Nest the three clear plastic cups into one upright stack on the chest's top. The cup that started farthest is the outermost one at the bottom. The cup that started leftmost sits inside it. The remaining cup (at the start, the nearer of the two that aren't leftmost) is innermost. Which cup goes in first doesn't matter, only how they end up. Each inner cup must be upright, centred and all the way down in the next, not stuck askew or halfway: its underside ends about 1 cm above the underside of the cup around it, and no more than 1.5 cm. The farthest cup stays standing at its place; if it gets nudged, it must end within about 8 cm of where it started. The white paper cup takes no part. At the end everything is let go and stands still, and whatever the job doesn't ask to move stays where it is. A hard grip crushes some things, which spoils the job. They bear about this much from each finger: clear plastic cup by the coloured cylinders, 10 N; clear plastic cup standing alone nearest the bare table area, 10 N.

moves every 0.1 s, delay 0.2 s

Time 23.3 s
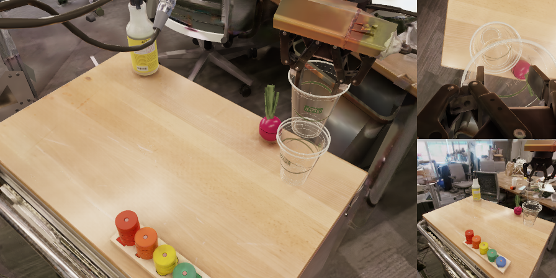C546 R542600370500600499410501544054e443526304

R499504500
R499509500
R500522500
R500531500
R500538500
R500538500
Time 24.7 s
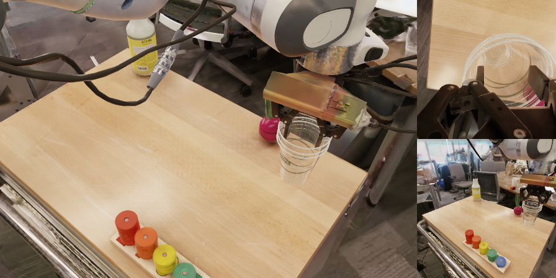C546 R542628370500600499410500544054e446531306

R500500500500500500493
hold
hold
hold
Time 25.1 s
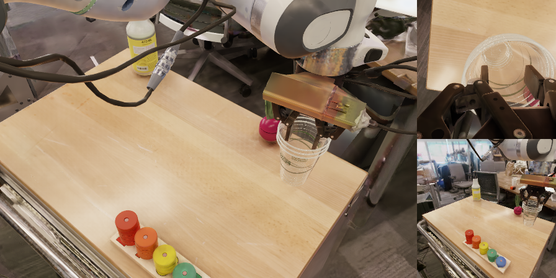C546 R542629370500600499410500544046e446531306

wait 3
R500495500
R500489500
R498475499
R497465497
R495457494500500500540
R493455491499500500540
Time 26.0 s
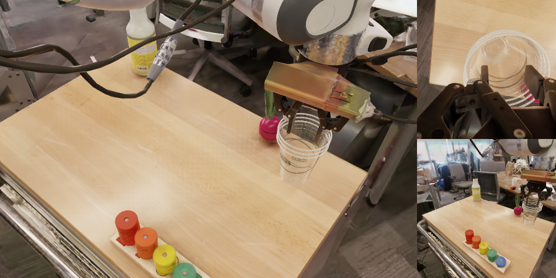C546 R542622370500600500410500544046e444529305

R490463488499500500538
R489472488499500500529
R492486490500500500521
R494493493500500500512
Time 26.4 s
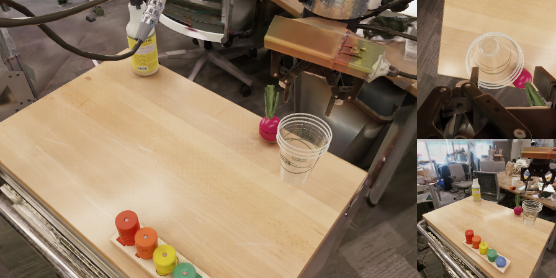C546 R539604366500600500410500544069e440522302

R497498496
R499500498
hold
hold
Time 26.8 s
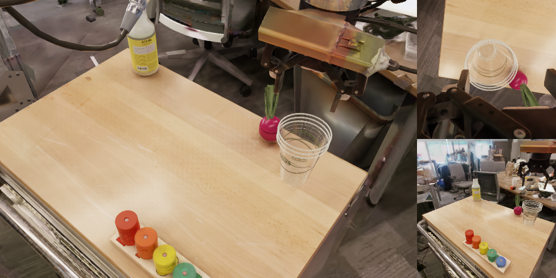C546 R537601364500600500410500544085e438518300

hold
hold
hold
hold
